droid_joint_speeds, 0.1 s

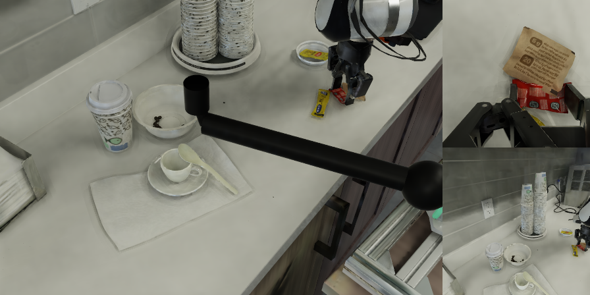R joints 13 10 -25 -160 25 169 -104, 349 -111 10, 1 0 -100, -93 37 -1, 57. Camera -101 744 764, 50 -50 -71, -70 -71 0

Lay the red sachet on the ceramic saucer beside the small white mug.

[0.04, 0.00, -0.03, 0.00, 0.02, 0.00, 0.00, 0.81]
